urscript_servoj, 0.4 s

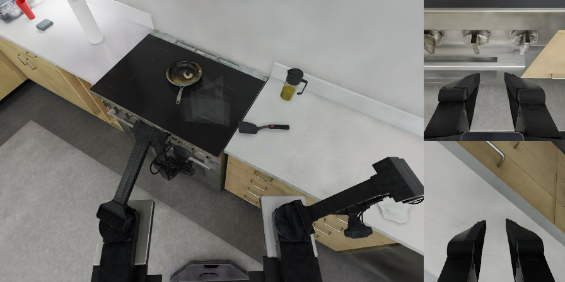R joints -76 29 54 -29 -17 126, 105 -582 240, 20 -33 -92, -9 93 -35, 24. L joints -29 59 36 2 -53 2, 356 101 148, 62 -37 -69, -51 -86 0, 31. Camera -134 -35 1269, 47 1 -88, 0 -100 -2
servoj([-1.3250, 0.5067, 0.9382, -0.5044, -0.2942, 2.2067]) # right
rq_move(176) # right
servoj([-0.5119, 1.0377, 0.6276, 0.0414, -0.9334, 0.0425]) # left
rq_move(153) # left

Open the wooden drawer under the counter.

servoj([-1.0503, 0.4872, 0.9744, -0.4051, -0.3324, 1.8212]) # right
rq_move(177) # right
